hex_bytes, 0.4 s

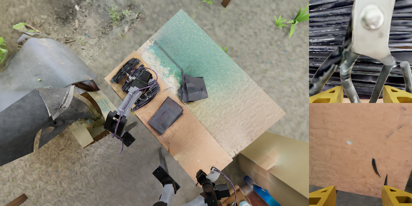R 318 1059 -393, 15 97 20, 81 0 -59, 41. L -80 1123 139, -1 100 0, 71 1 70, 34. Camera 1212, 0 100 5, 100 0 0

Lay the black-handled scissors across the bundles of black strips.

80080080080080080092486A8188067FC7FD7DDFFF
